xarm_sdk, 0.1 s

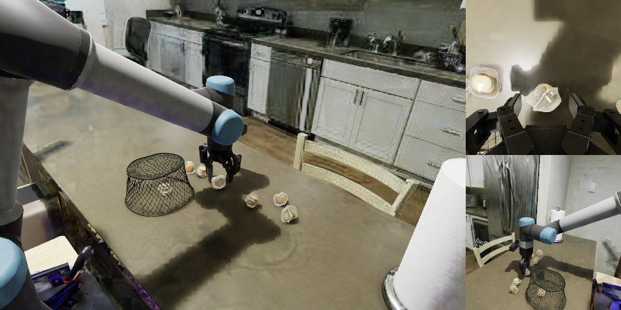R 584 80 37, 0 -1 -100, 26 -97 1, 62. Camera 44 -527 562, 61 63 -48, 73 -68 4
arm.set_servo_cartesian([583.8, 80.4, 36.9, 179.5, 0.0, 14.9])
arm.set_gripper_position(619)

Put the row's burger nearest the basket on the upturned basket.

arm.set_servo_cartesian([581.3, 81.3, 21.1, 179.8, 0.2, 15.0])
arm.set_gripper_position(438)
